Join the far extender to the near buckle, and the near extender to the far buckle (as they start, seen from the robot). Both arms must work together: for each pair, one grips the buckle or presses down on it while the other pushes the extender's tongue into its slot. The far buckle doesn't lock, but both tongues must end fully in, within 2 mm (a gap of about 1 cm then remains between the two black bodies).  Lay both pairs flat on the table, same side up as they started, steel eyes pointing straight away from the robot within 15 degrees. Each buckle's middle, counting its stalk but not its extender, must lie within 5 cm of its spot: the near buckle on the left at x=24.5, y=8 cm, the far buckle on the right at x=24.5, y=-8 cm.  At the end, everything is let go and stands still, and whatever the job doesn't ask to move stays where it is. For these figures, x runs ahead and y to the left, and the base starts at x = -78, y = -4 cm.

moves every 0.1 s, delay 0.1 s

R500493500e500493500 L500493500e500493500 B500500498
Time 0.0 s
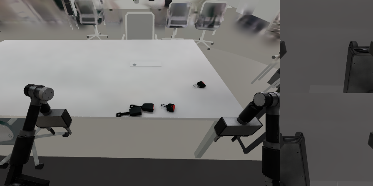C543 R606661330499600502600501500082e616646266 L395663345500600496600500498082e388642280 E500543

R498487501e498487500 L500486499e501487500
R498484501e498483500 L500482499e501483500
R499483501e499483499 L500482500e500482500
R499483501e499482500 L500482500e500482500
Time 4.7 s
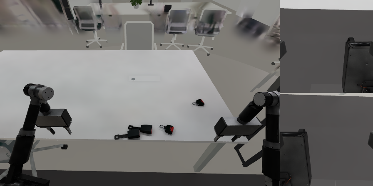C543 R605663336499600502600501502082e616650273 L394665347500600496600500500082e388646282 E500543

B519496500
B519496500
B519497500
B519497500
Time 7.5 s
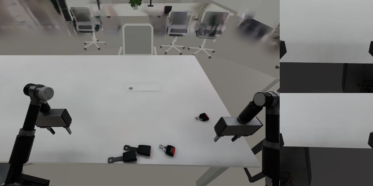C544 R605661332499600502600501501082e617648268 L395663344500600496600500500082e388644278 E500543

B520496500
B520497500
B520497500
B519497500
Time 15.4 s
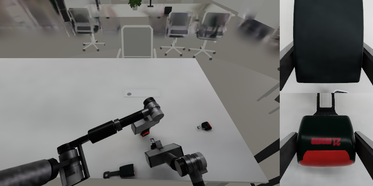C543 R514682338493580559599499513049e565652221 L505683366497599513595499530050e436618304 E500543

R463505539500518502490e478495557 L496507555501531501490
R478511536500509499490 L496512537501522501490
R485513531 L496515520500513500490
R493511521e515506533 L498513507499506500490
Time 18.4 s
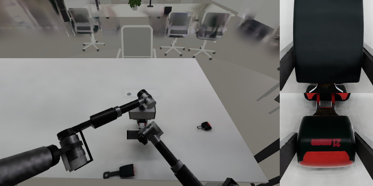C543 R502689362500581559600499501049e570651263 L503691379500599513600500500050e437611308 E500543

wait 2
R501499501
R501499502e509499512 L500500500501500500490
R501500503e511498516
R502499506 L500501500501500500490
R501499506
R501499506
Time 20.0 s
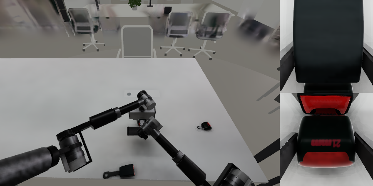C543 R502689367500581559600499501049e574648273 L502692380500599516600500500050e437612308 E500543

hold
hold
hold
hold
R501500500500501500533 L500500500500500500533
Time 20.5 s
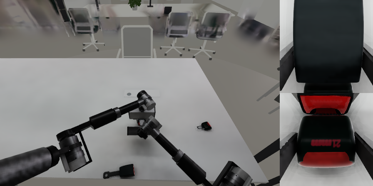C543 R502690367500581559600499501055e575648274 L502692380500599516600500500056e437612308 E500543

R501500500500501500533 L500500499500500500533
R500500500500500500520 L500500499500500500520
hold
hold
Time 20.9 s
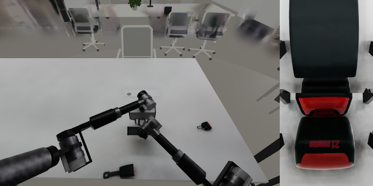C543 R503690367500581559600499501081e575648274 L503691379500599515600500500082e437612308 E500543

hold
R500499498 L500499500
R500498497
R500490493 L500490500
R500482490 L500481500
R503471493500498500500e509497510 L499469501500498500500
R506463496500496500500e512495516 L498461501501497500500
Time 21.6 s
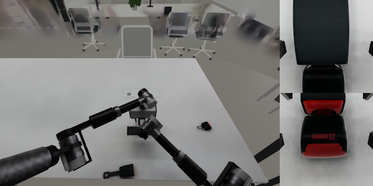C543 R503683363500582558600499502081e578648275 L503684379500599515600500501082e436611309 E500543

R524468500501488500500 L496467501501489500500
R539476501500481500500 L492475500500482500500
R558489503500475500500 L489486491500476499500
R568497504501470500500 L486496482500470499500
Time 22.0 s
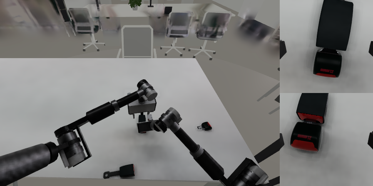C543 R516671364481581556595500532081e599648278 L500672378496599516596499528082e435612309 E500543

R574500506501469500500 L486500464500469500500
R578502509501469499500 L485501450499470500500
R577502509500469499500 L487501443499470499500
R576501510500470499500e560475493 L486502440500469499500e493535470
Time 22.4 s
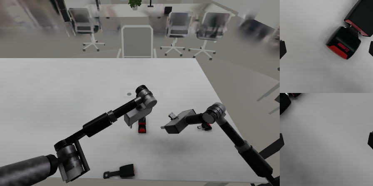C543 R550672366454581537562500579081e637642276 L493672355489599511567499575082e433626298 E500543

R575500510501470500500e545476497 L486502438500470499500e495533468
R574500509500470500500 L486502438499470500500
R573501508499469500500 L487502437499469499500
R571499509500469500500 L486503437499470499500
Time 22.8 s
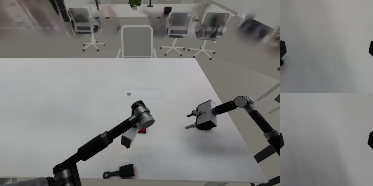C543 R577672369442580513522500598081e651632280 L486672332485599506529499596082e433639283 E500543

R566498510500471500500 L487502440499471499500
R562497509500472501500 L488502443499472499500
R546497508500479500500 L491502457499480500500
R531496508500487500500e490484525 L495501471499488500500
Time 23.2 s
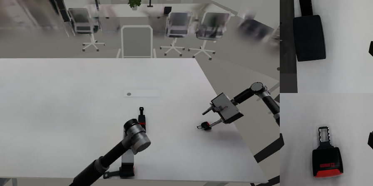C543 R604672373441580489482500598081e653621292 L482673309485599499490499600082e436648265 E500543

R514499504500493500500e491494513 L498500486499494499500e512504475
R503499501 L500500495e513501481
L501500497
hold
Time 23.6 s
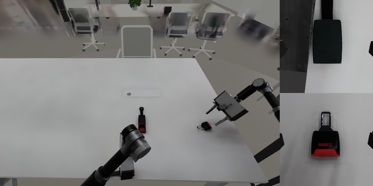C543 R607672373442580485475500597081e651618297 L481673305485599498485500599082e439650258 E500543

hold
hold
R500504500500500500488 L501505500500499500488
R500509500500500500488 L502509500500499500488
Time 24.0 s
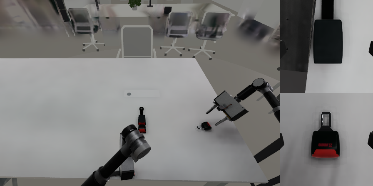C543 R607672373442580485475500597073e650619297 L482673305486599498484500599074e439650257 E500543

R498519499 L506520501
R497528499500501501500 L510531502
R497525498 L510527501e504502486
R497519498500501500500 L510519501e509500487
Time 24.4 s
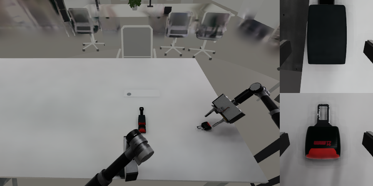C543 R607682374441580486476499597070e649621296 L486685306486599498484499599071e439651254 E500543

R498516499 L508516499
R499514498e492507498 L504514499
R499511499e492506499 L501511500
R498509500 L499509499
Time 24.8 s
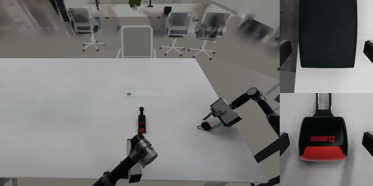C543 R606687373442580486477499597070e647623295 L488689307486599498484500599071e440651252 E500543

R499505500 L499506499
R500502500 L500503500
hold
hold
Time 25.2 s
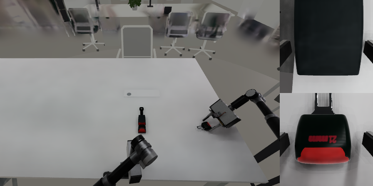C543 R606689373441580487477499597070e646624295 L488691306486599498484500599071e440652251 E500543

hold
hold
R500500500500501500460 L500500500501500500460
R500500500500501500460 L500500500501500500460
R501500499500500500460 L499499500500500500460
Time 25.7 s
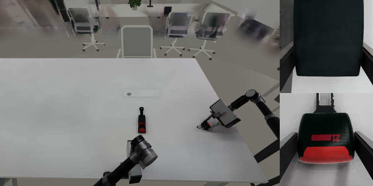C543 R606689373441580487477499597049e646624295 L488691306486599498484499599050e440652251 E500543

R500500500500500500460 L500499500500500500460
R500500500500500500460 L500500500500500500460
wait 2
R500498500 L500498500
R500496500 L500496500
R498485500 L500485501
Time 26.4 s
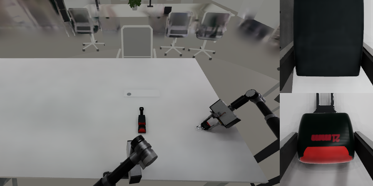C543 R606689373441580487477499597049e646624294 L488691306486599498484500599050e440651252 E500543

R496475499500502500490 L500475502500501500490
R484472497500508500490 L499472511501508500490
R471472494500513500490 L496472518501513500490
R455484488500520500490 L493481529500519500490
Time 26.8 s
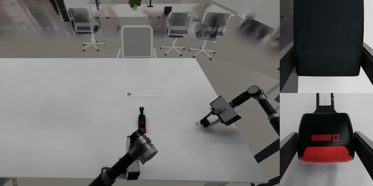C543 R598677372440580493488500599049e648628288 L486680310485599500494500600050e439649259 E500543

R440495485501525500490 L492492537500525500490
R437499483501527500490e485535458 L489496541501526500490e470491545
R434502480500527500490e476534462 L488498542501527500490e466489546
R432503480499528501490 L486499542501527501490
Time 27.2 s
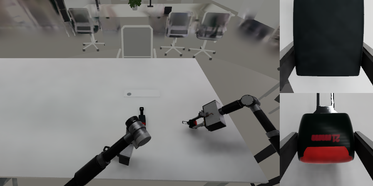C543 R572676366444581519532499595049e644640273 L483678326488599505535500594050e431645274 E500543

R430501481500527500490 L488498542501527500490
R430500482500527500490 L489498541500527500490
R430499484500527501490 L488498541500527501490
R429498486501527501490 L488498540501527501490
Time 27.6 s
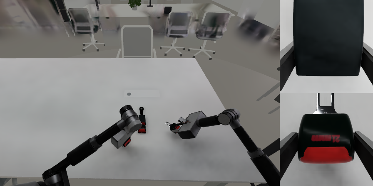C543 R545677360459581542571499571049e625650264 L479678343491599510572500570050e419639289 E500543

R427498488501528501490e414519490 L489498539501527500490
R425497488500527501490e406511490 L488499538500527500490
R425497487499526501490 L488498538500527500490
R425497489500523501490 L488498538501523500490
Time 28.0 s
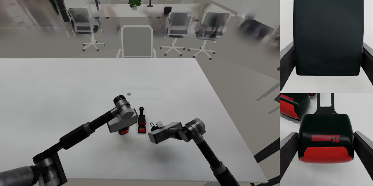C543 R516677355482580557594498533049e591655260 L474679359497599512595499533050e410631299 E500543

R425497489500520501490 L488498538501520501490e494485514
R426501490500512501490 L489502536500513501490e502488510
R427504492500505501490e452476517 L489506535500505500490
R442514498e469479523 L492515527
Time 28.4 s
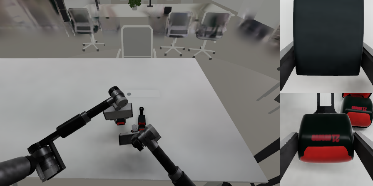C543 R484679349493581559599500512049e563649260 L468680375499599513599500513050e407626304 E500543

R454520508 L494523519
R473521510 L497522507
R489520511 L498520499
R496514509e505494520 L500514497
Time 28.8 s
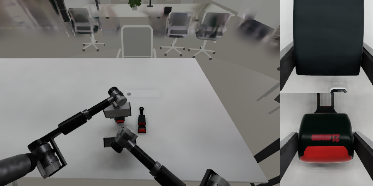C543 R473688354493580559599499512049e555643266 L467689380499599514599499513050e407625305 E500543

R499508506e509495521 L500508497
R500501506 L500504499
R501501503
hold
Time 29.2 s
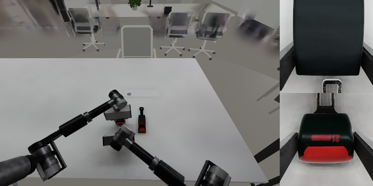C543 R471689356493580560599500513049e556641271 L467691379499599514599499513050e407626304 E500543

Re503499506
Re503499506
hold
hold
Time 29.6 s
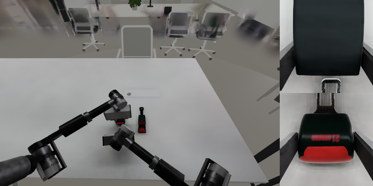C543 R471689356493580560599500513049e556641273 L467691379499599514599499513050e407626304 E500543

hold
R500499499
R500497500 L500498500
R499497501 L501497500
R498496501e503495513 L501497500
R498497504e504493516
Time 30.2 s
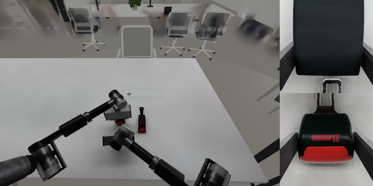C543 R470689355493580559599500512049e556641274 L466691379498599514599500513050e407626304 E500543

R500498508
R500500508
R499499509 L500500500
R499499509e500492513
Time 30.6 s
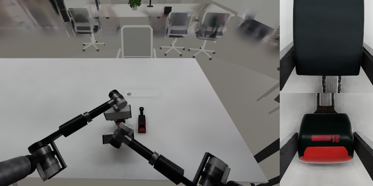C543 R470689358493580559599500512049e557639278 L467691379498599514599500513050e407626304 E500543

R499499508e501492514
R500498510
R499499510
R499499509 L500500500501500500490
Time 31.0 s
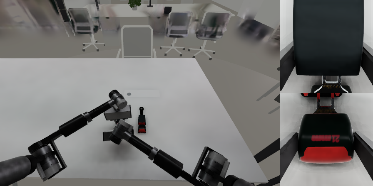C543 R470689362493580559599500512049e556636282 L467691379499599514599500513050e407626304 E500543

R499498509
R499499508
R499499507
R499499507e500493510
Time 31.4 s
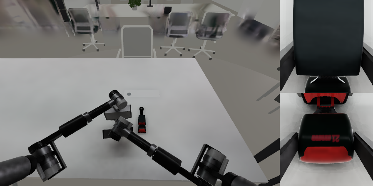C543 R469689365493581559599500513049e555634284 L466691380498599515599500513050e407626304 E500543

R500499506e501493510
R501498507 L500501500
R500499507
R500499507
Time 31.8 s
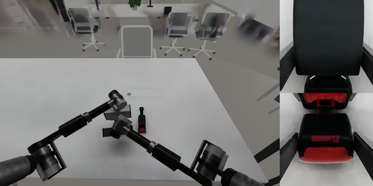C543 R468689367492581559599500513049e555633286 L466691380499599515599499513050e407626304 E500543

R500499505 L500500499e503503497
R501499503 Le503503497
R501499502
R501499502
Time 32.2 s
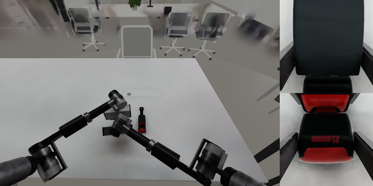C543 R468689368492581558599500513049e555632286 L466691380498599516599500513050e407627303 E500543

R501499501
R502500501
R502499502
R501499502
R501499501501501500534 L500501499500500500533
R501499501501501500534 L500501499500500500533
R501500501500500499520 L500500499500500500519
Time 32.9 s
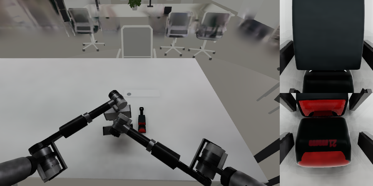C543 R469689369493580560599499512082e555632287 L466692379498599515599500513082e407627303 E500543

hold
hold
hold
R500499498
R500499497
